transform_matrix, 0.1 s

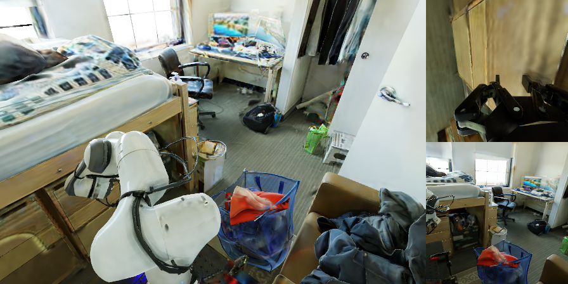R 167 788 640, -1 67 -74, 0 74 67, 53. Camera -141 -230 1526, 66 47 -59, 58 -81 0
matrix: -1.000 -0.003 -0.007 0.167 -0.007 0.739 0.673 0.788 0.003 0.673 -0.739 0.640; gripper: 0.053

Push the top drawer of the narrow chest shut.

matrix: -1.000 -0.001 0.003 0.173 0.001 0.735 0.679 0.795 -0.003 0.679 -0.735 0.631
